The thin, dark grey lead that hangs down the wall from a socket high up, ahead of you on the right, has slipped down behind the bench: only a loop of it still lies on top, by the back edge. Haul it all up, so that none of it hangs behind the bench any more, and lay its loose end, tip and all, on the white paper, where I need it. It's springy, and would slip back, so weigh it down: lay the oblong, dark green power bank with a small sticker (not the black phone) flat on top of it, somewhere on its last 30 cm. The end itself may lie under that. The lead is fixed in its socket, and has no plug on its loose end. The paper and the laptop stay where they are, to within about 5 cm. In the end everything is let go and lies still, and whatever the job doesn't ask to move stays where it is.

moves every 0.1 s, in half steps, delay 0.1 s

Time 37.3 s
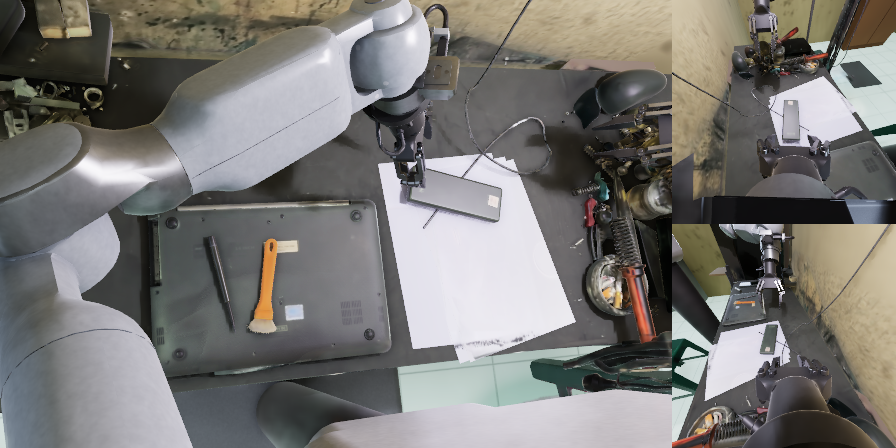C570 R651676331429570506509501600044e694569253 L586685320556582490484499401079e474619275

hold
hold
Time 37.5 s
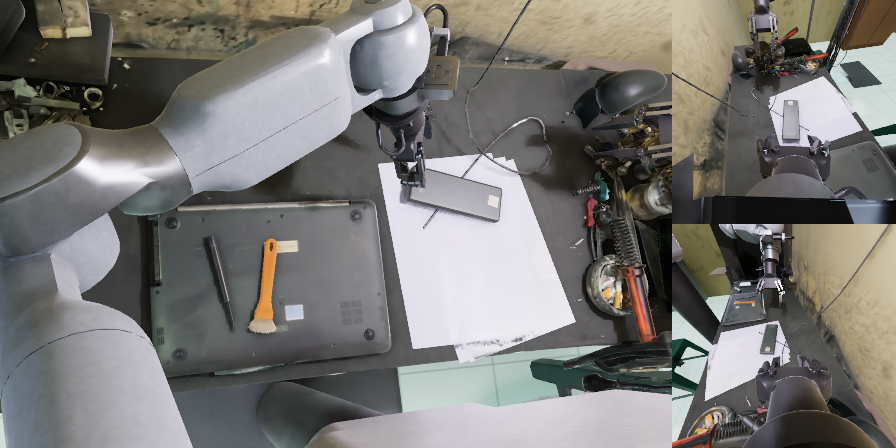C570 R651676331429570506509501600044e694569253 L586685320556582490484499401079e474619275

hold
hold
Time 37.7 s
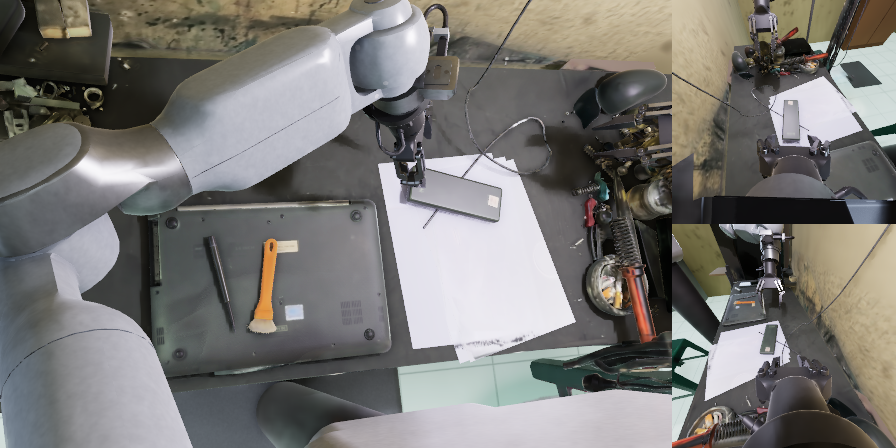C570 R651676331429570506509501600044e694569253 L586685320556582490484499401079e474619275

hold
hold
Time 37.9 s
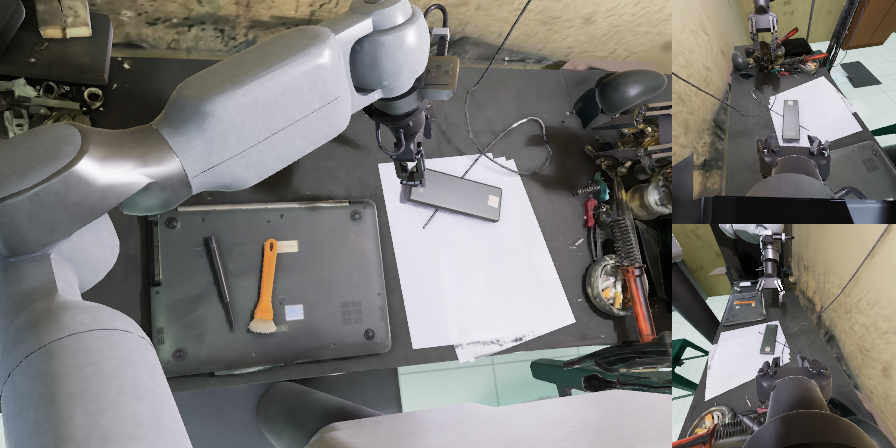C570 R651676331429570506509501600044e694569253 L586685320556582490484499401079e474619275

hold
hold
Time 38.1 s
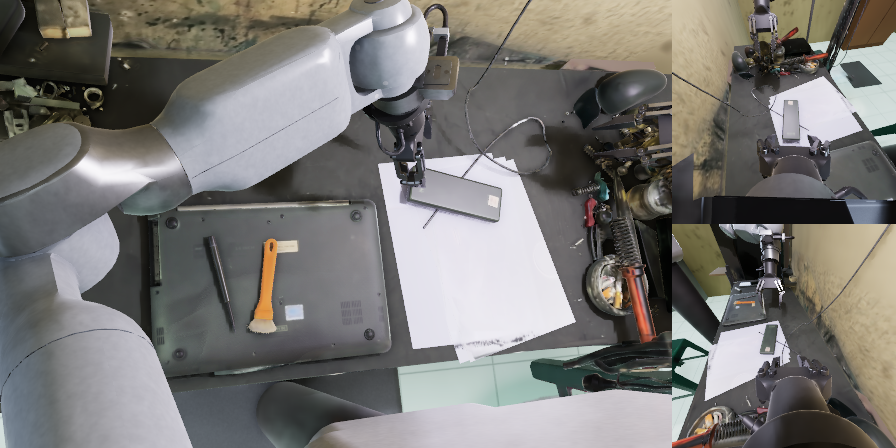C570 R651676331429570506509501600044e694569253 L586685320556582490484499401079e474619275

done
